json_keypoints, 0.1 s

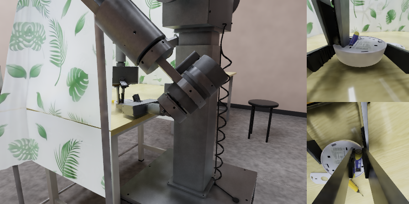R 280 111 50, 2 4 -100, 48 87 4, 13. L 267 81 27, 96 -27 -9, -27 -96 0, 94. Camera -369 835 278, 52 -82 -24, -84 -54 0
{"right": {"points": [278.1, 106.2, 169.9, 272.4, 96.4, 49.3, 288.4, 125.5, 50.7]}, "left": {"points": [151.5, 113.4, 38.5, 251.1, 26.3, 27.3, 281.9, 135.9, 27.2]}}

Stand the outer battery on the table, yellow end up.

{"right": {"points": [278.1, 106.2, 170.2, 273.1, 97.7, 49.6, 287.6, 124.4, 50.9]}, "left": {"points": [151.7, 113.5, 38.6, 253.4, 33.7, 27.5, 280.1, 128.7, 27.4]}}
